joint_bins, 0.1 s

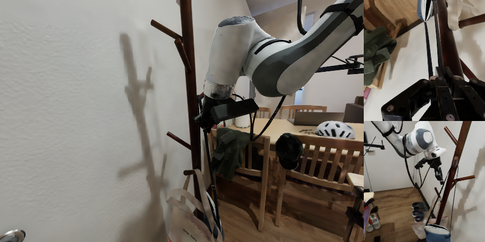R joints -18 1 26 -131 -43 148 73, 598 36 309, 40 -31 -86, 51 86 -7, 8. Camera 358 470 477, 63 -74 -24, -78 -62 -9

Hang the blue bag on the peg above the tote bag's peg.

128 126 128 128 131 127 125 0
